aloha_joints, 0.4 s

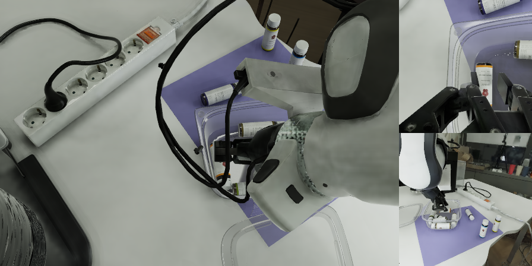R joints 35 43 -23 -115 -33 145 -8, 568 21 42, 7 -57 -82, -79 47 -39, 30. Camera 756 163 555, -30 -34 -89, -75 66 0
[0.608, 0.745, -0.399, -2.010, -0.584, 2.524, -0.134, 0.35]

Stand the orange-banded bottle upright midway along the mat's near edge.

[0.594, 0.769, -0.389, -1.985, -0.565, 2.535, -0.133, 0.34]
